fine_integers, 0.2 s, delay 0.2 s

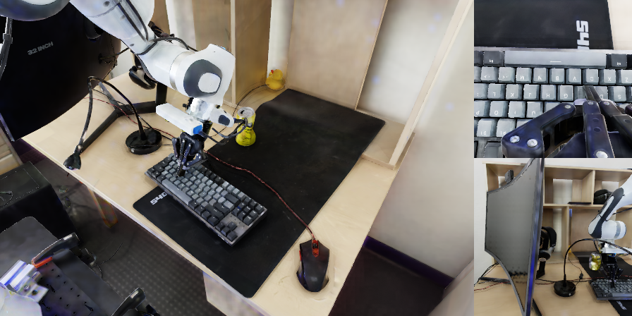R 494 22 46, -50 9 -86, 14 99 2, 0. Camera 86 -467 633, 61 44 -66, 58 -82 -1
49368,2154,4565,-1732,-26014,-729,0

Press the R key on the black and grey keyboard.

50108,2134,5950,-1841,-26093,-556,2
